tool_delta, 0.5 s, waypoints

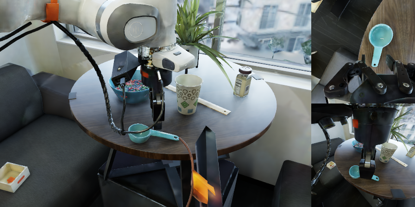R 3 409 578, 0 100 -2, -8 2 100, 53. Camera 488, 0 53 85, 100 0 0

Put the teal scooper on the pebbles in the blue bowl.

R496515555498500505499
